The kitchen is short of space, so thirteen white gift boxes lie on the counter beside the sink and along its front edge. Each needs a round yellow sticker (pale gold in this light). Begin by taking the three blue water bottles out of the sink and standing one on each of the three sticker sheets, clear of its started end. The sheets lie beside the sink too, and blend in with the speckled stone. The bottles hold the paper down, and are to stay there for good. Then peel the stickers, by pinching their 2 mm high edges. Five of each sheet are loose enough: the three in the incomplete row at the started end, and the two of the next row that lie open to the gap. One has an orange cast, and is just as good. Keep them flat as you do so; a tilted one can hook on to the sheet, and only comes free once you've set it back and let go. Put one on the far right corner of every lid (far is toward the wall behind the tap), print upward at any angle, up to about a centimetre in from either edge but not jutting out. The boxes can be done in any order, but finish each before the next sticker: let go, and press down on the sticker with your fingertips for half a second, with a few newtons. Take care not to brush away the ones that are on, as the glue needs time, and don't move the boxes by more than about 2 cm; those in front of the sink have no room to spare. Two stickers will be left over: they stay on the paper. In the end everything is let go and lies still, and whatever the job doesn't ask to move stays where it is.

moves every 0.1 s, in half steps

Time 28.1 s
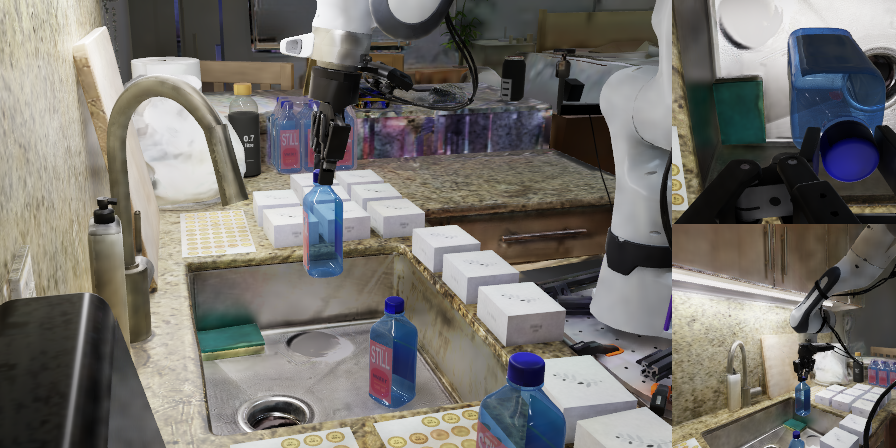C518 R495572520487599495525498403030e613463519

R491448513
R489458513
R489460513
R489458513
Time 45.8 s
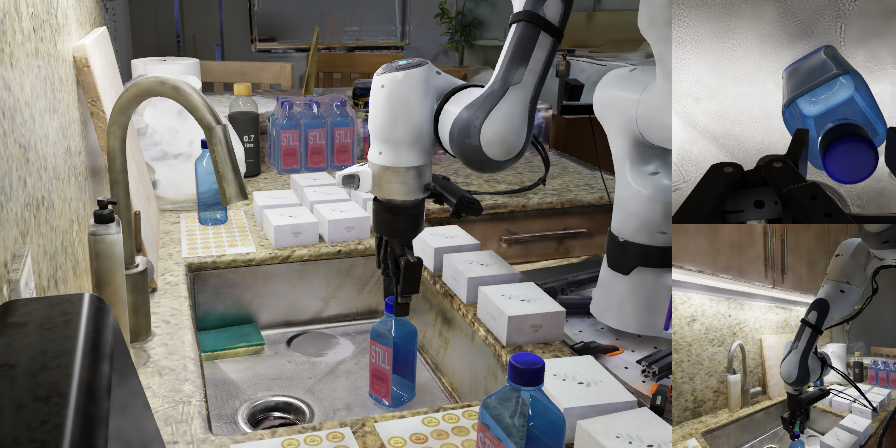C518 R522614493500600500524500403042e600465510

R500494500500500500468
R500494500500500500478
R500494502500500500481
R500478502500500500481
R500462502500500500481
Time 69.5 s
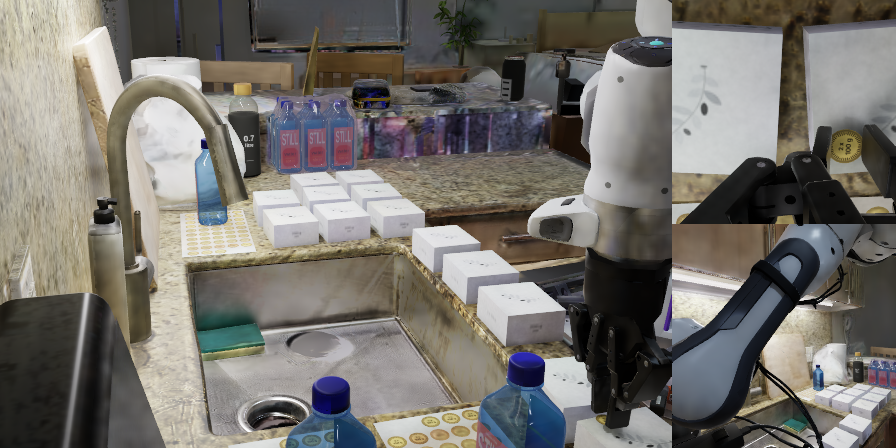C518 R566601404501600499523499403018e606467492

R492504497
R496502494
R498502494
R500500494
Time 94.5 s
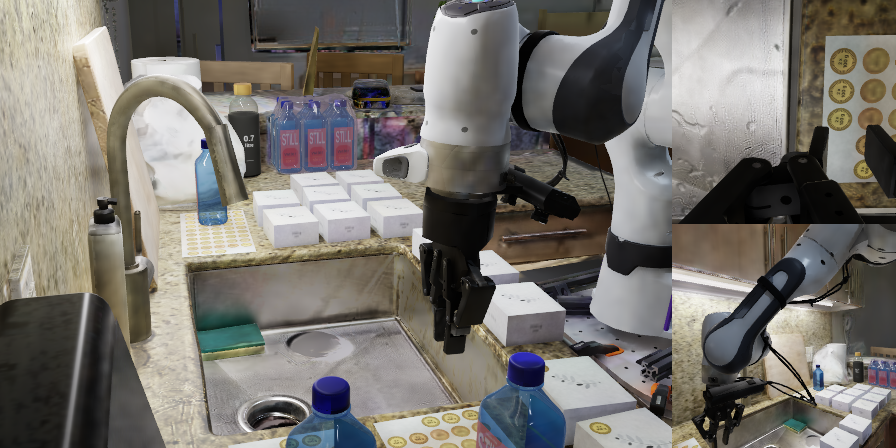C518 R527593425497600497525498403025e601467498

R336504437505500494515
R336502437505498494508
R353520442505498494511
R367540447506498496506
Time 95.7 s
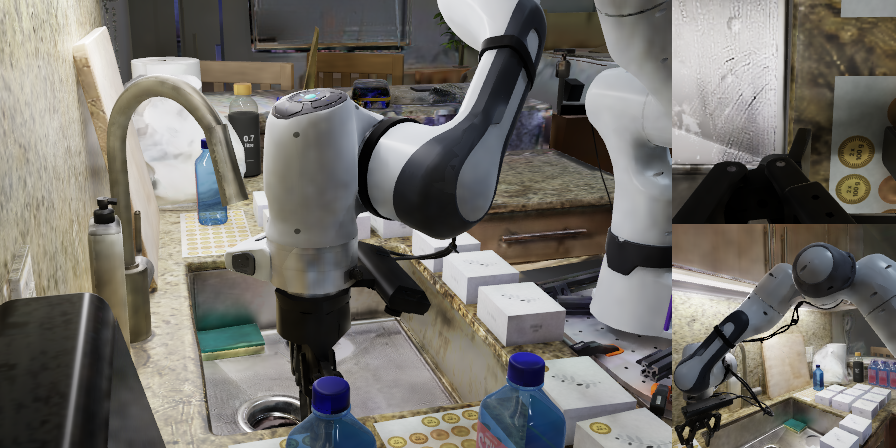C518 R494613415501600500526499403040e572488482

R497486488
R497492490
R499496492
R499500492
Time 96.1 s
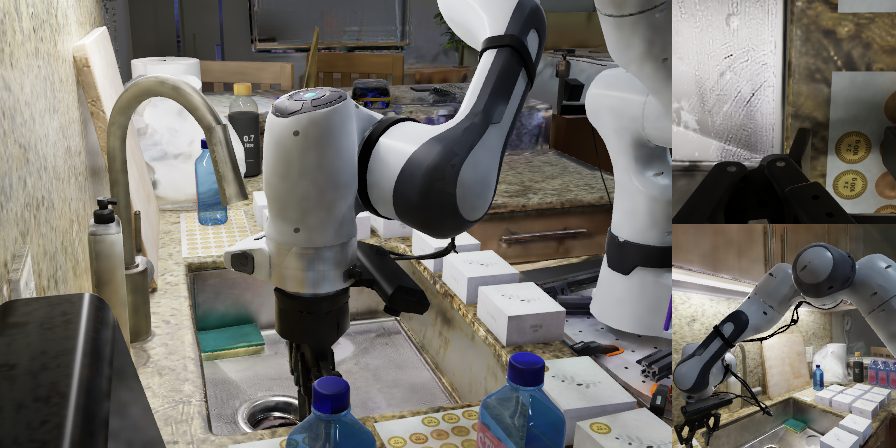C518 R494613414501600500526499403040e572488481

R499500492
R499498492
R499496492
R499494492
R499494492
R499494492
R499494492
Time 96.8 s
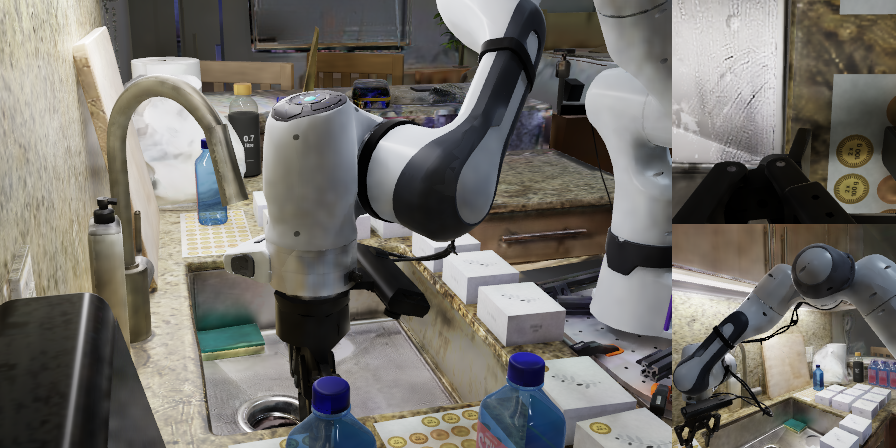C518 R494613414501600500526500404040e572488481

R499494492
R499496492
R499496492
R499496492
R499496492
R499496492
R499496492
R499496492
R499484492
R499472492
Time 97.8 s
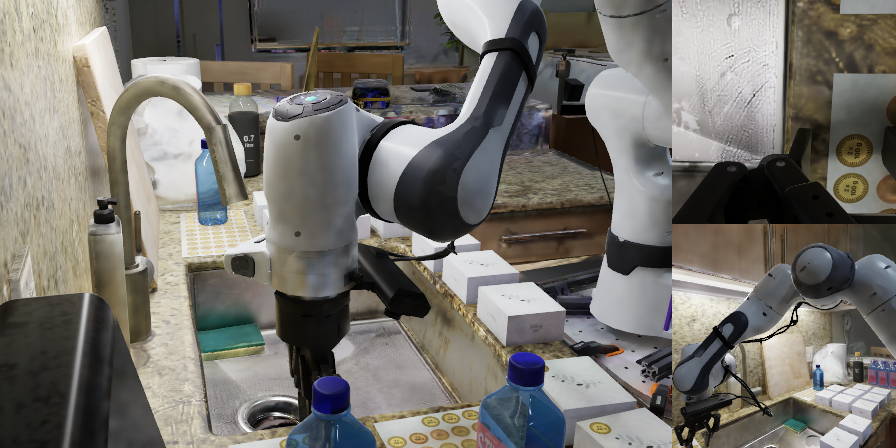C518 R494613414500600500527500404040e572488481

R497476492
R500482496
R504488502
R506490503
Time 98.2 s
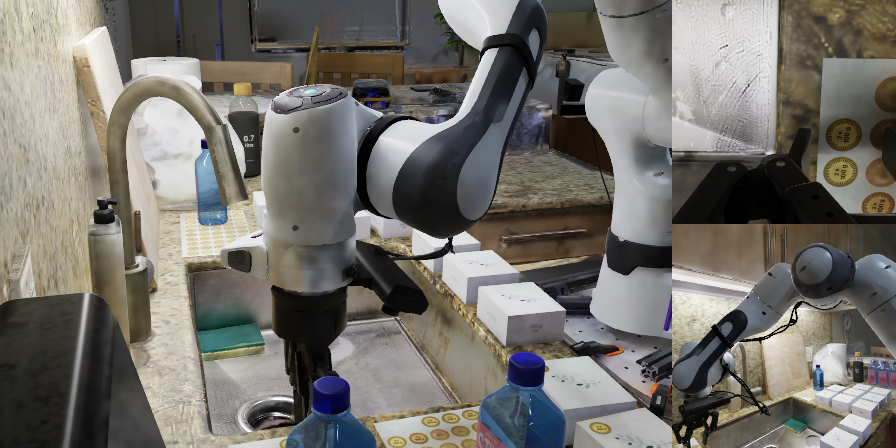C518 R493612413499600499527500404040e572488481

R506490503
R506490505
R506496503
R506502503
R504506502
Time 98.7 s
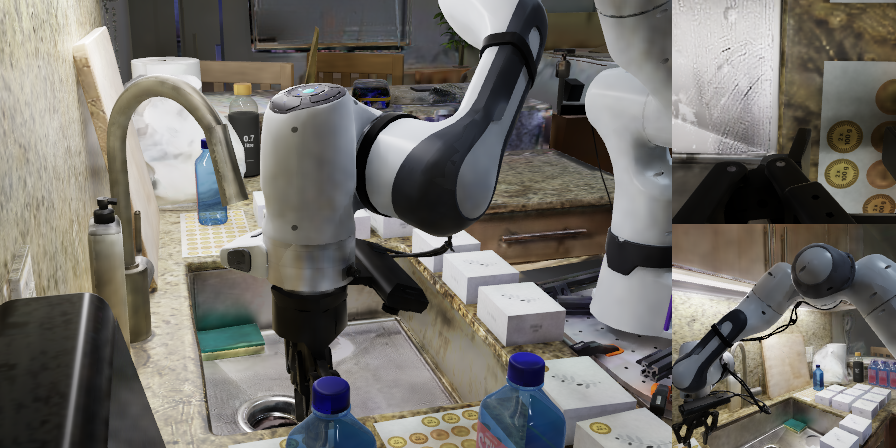C518 R493612413500600500527500404040e572488481

R504508502
R504508502
R504510502
R502508502
R502508502
R502506500
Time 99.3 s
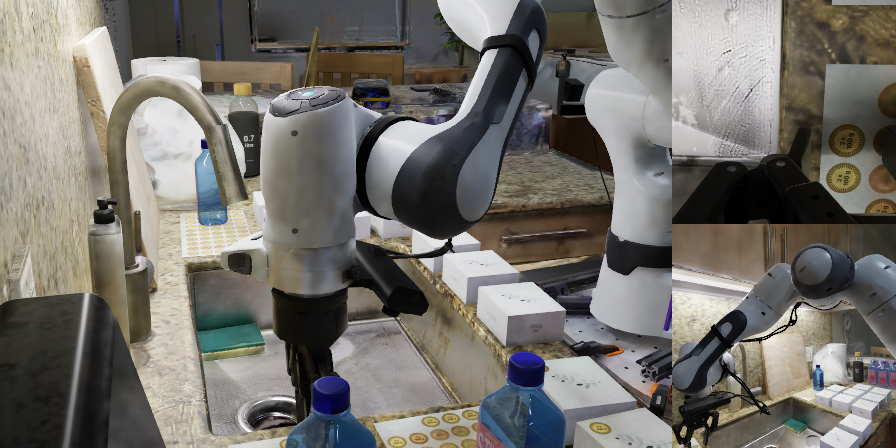C518 R493612413500600501527500404040e572489481

R502504500
R502504500
R502504500
R502504500
R502504500
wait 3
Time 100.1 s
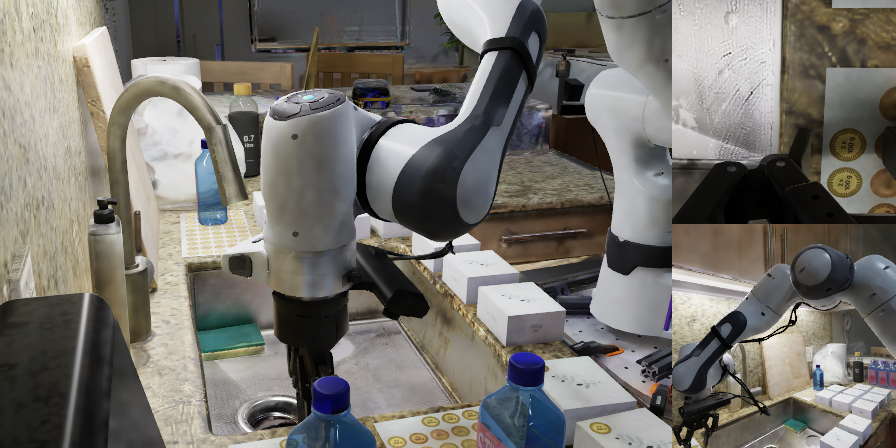C518 R493613413501600501526501404040e572489480

hold
R500502500498502500469
R500504500498500500469
R500504500498500500472
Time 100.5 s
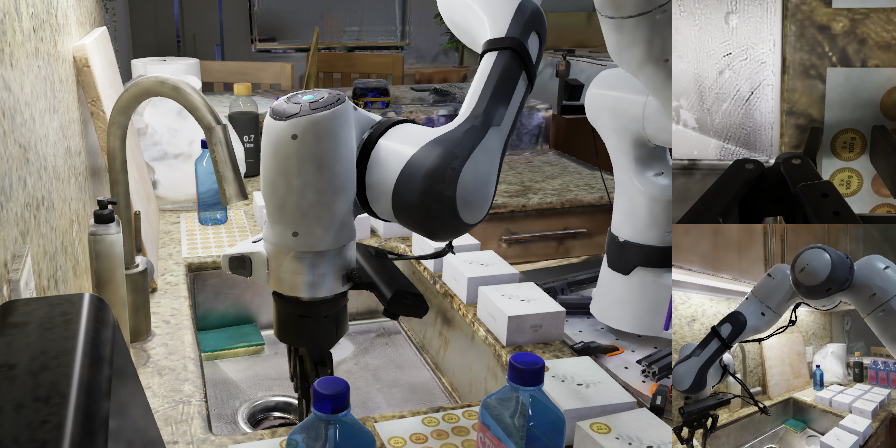C518 R493613413500600501526501403022e572489480

R500504498498500500482
R498502504500500500491
R500502502498500500491
R504492506498500500491
R509482507
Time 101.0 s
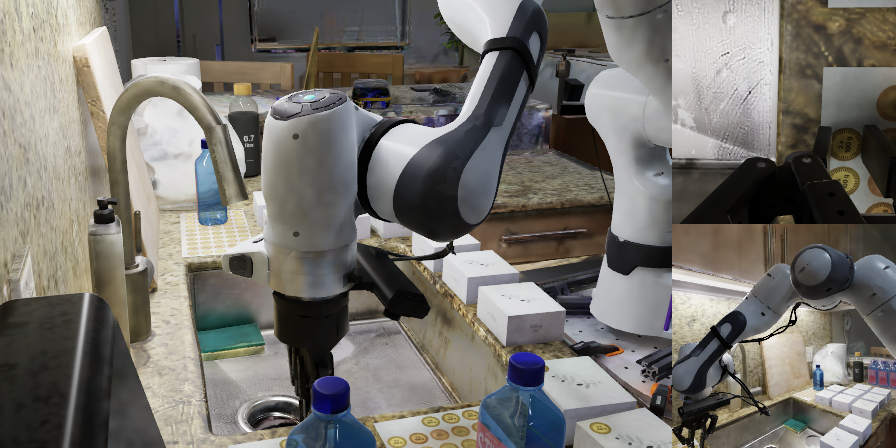C518 R493613413500600501526500403018e572489480

R509468507
R509454507
R509436507
R509422507
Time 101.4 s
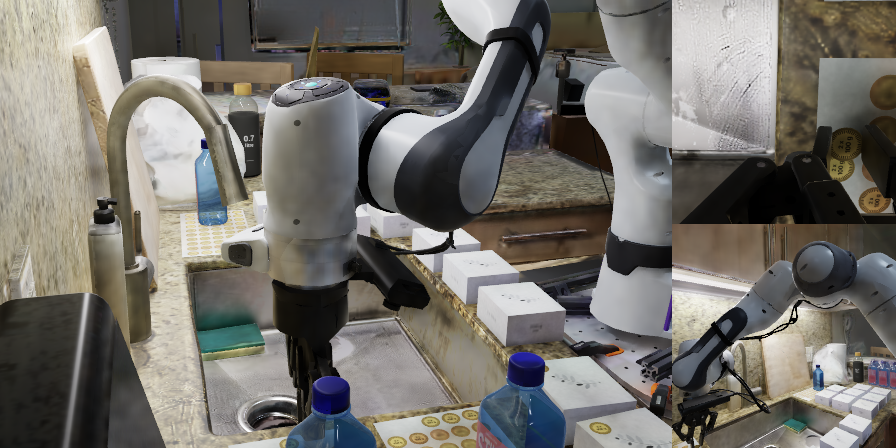C518 R493609413499600500526500403018e573487481

R513420511
R515422511
R515436509
R515450509
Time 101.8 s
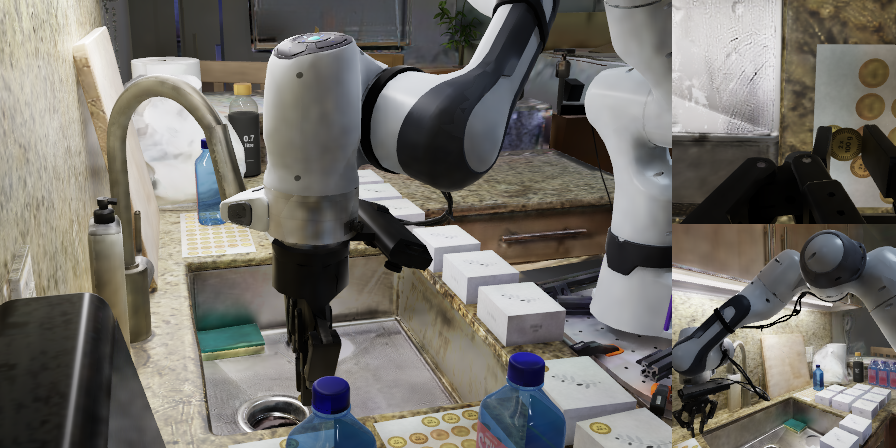C518 R493599413498600500526501403018e576484483

R515468507
R515480507
R514486505
R514488505
R514488505
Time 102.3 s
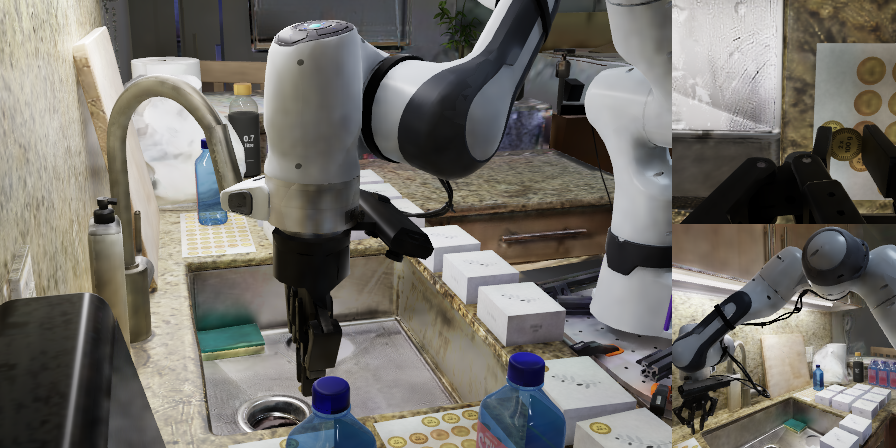C518 R493598413498600500526501403018e577483484

R514488505
R512488505
R508490503
R506494503
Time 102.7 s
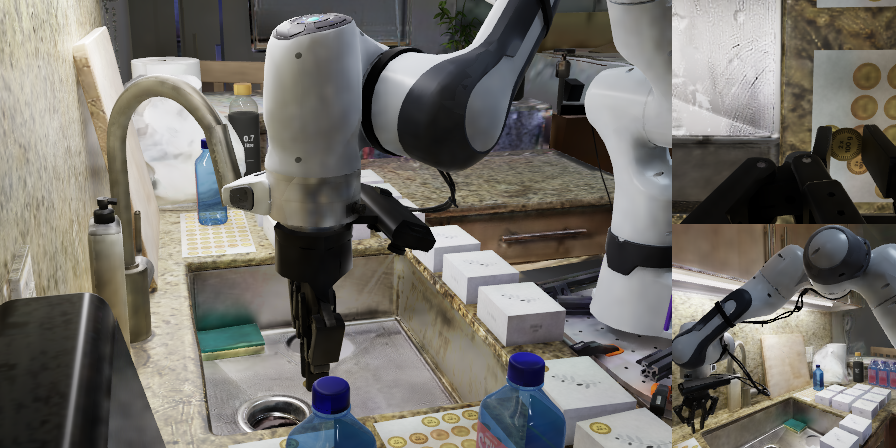C518 R494596414500600500525500403018e578482484

R504500504
R504502502
R502504502
hold
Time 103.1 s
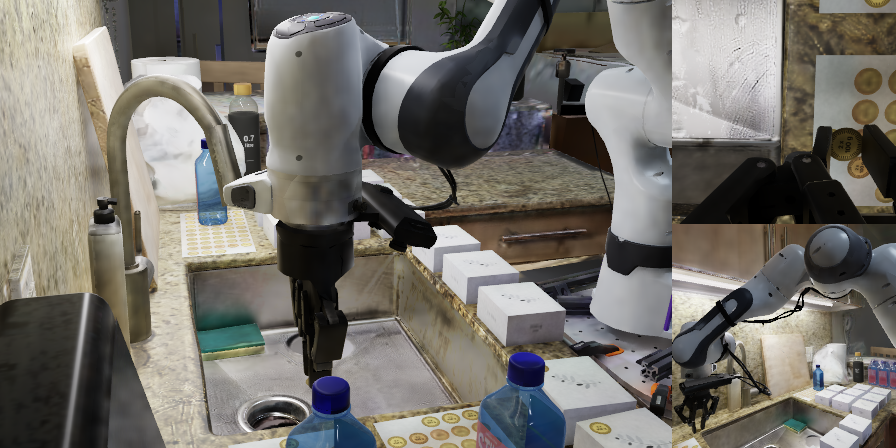C518 R495596414501600500526500403018e578482485

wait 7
R511500513
R524498528
R556498566
R582494598
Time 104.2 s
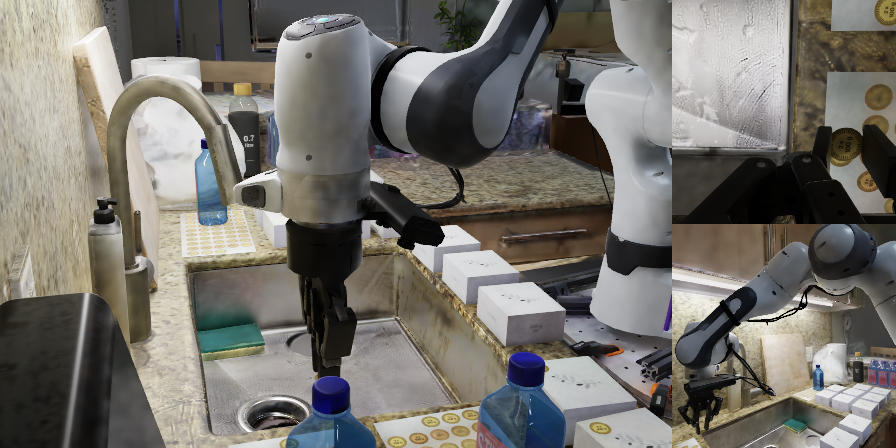C518 R498597418501600500526500403018e581479487

R607490626
R622486640
R630482646
R633482648
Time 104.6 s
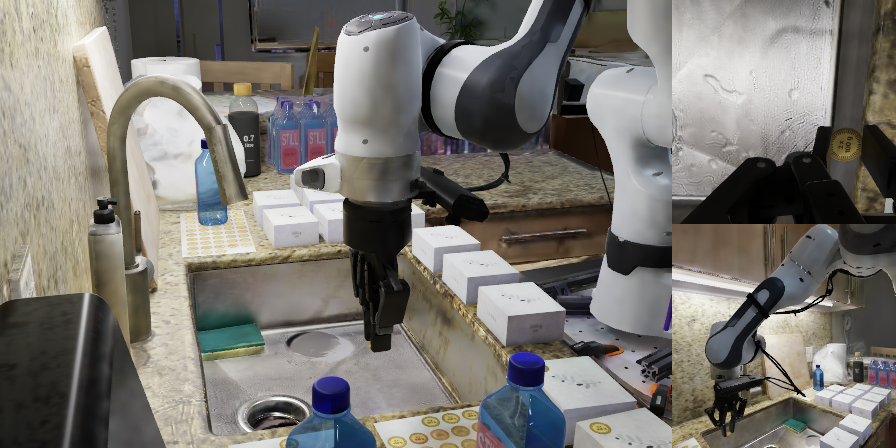C518 R513597437502600501526500403018e594469497

R631482648500500502490
R628482646
R624480644
R620480641
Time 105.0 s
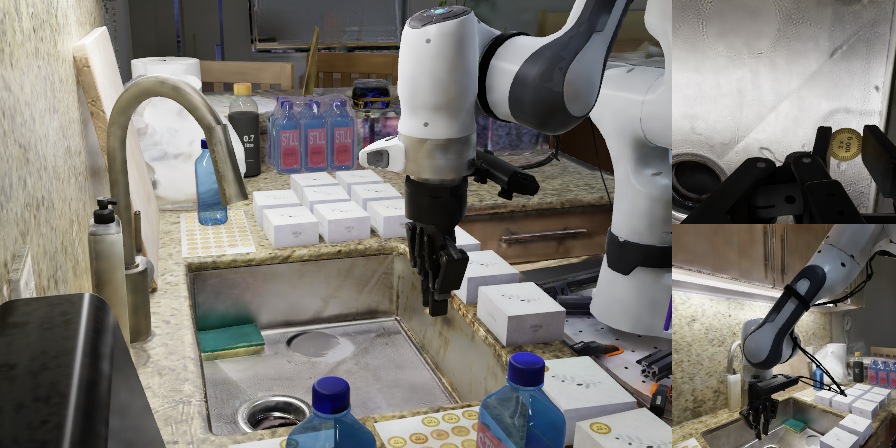C518 R532596458504600503526502403018e612463509

R618480639496500504490
R616480635494500504490
R604490620494500504490
R593500607494500504490
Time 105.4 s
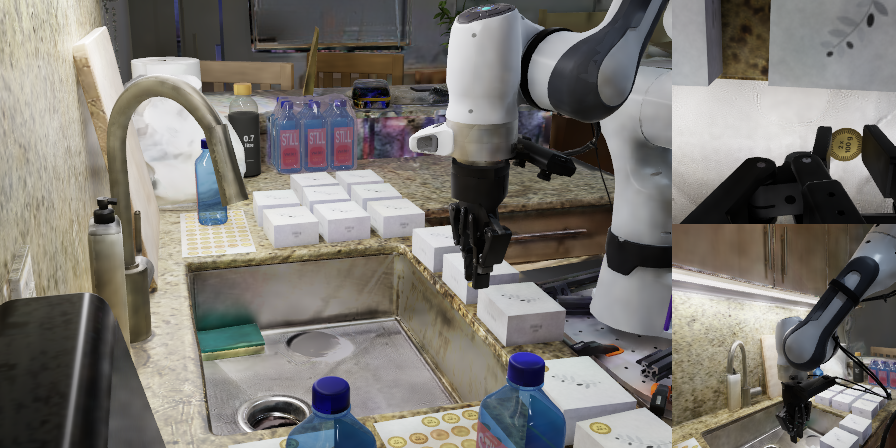C518 R549596478504600502526501403018e632463520

R564512571496500504490
R538520541
R511512517
R494504504
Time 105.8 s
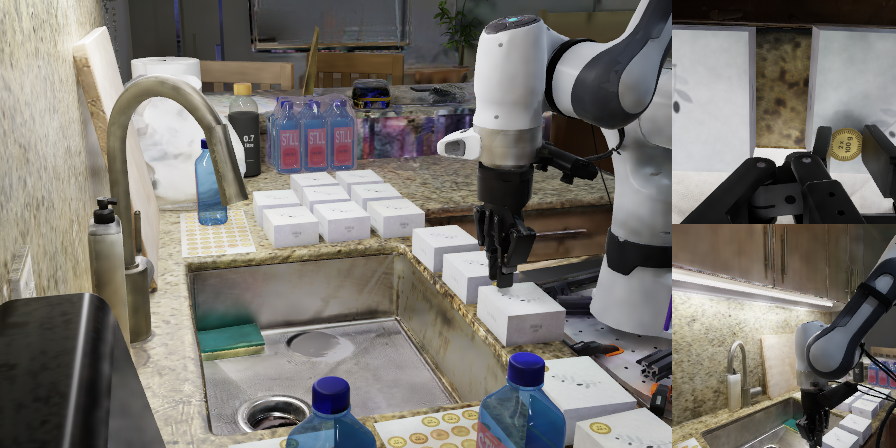C518 R557600486504600501525500403018e642466525

R484496501
R480490498
R480494498
R484500499
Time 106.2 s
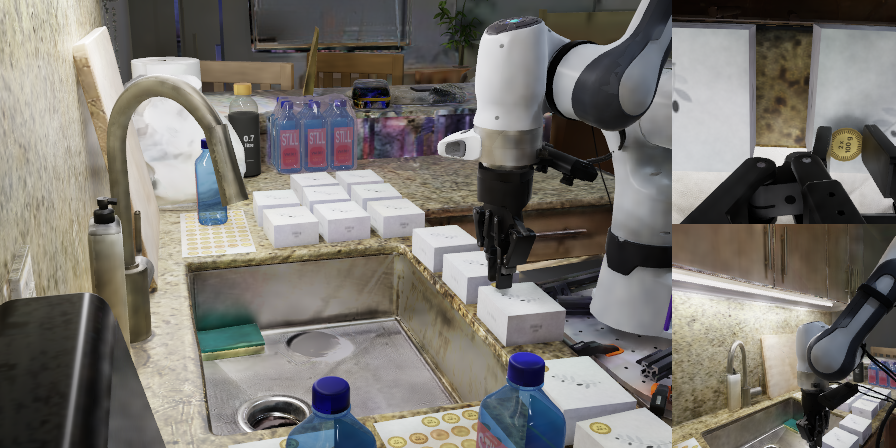C518 R557600485502600500525500403018e642466525

R486504499
R490508501
R492510501
R492510503
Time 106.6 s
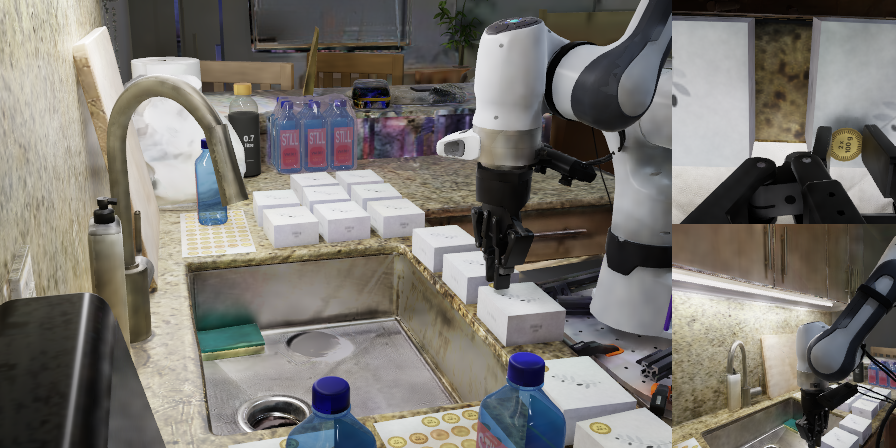C518 R556600485502600500525500403018e642465525

R494510502
R494508502
R494506502
R494504502
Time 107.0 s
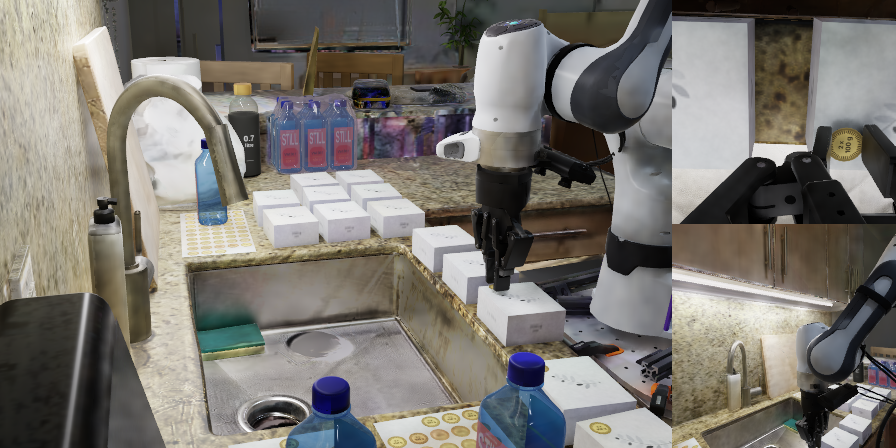C518 R556601485502600500525500403018e641465525

R492504503
R494504500
R494502500
R496500498
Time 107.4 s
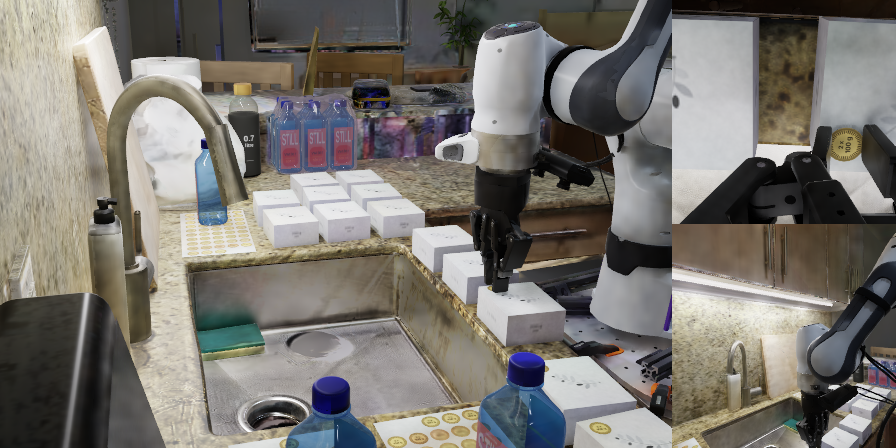C518 R556602486502600501526500403018e640465524

R496498498
R496496496
R496496496
hold
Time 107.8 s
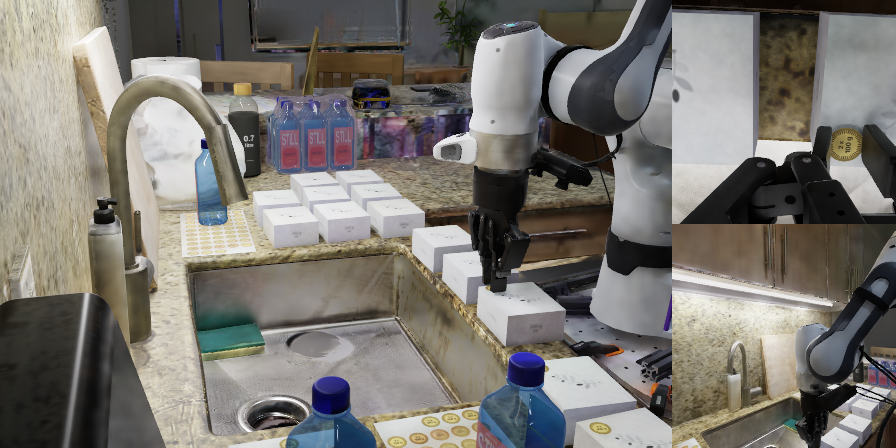C518 R555601486502600501526500403018e639465524

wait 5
R506500500
R508500501
R508500501
R508500501
R508500501
R508500501
R508500501
R508500499
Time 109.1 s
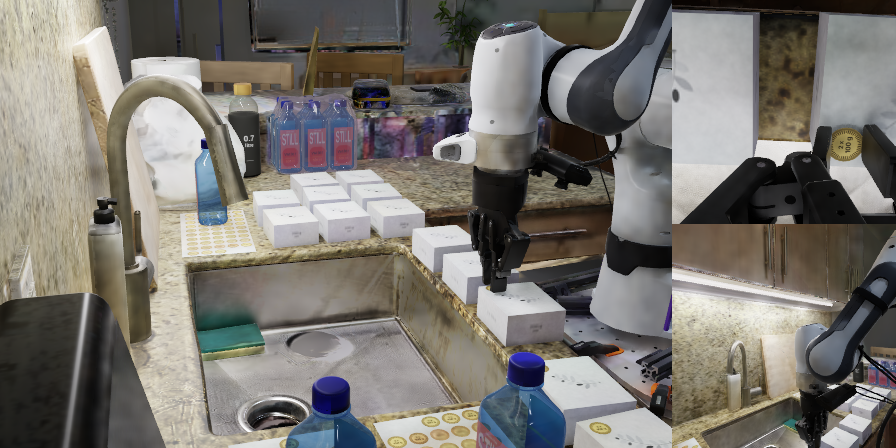C518 R555602486502600501526500403018e639465524

R506500500
R504500500
hold
hold
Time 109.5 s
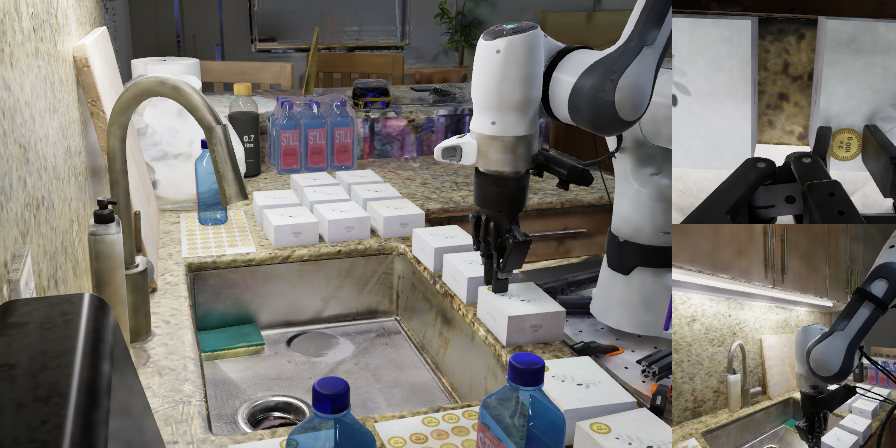C518 R556602486502600501526500403018e639465524

hold
hold
hold
hold
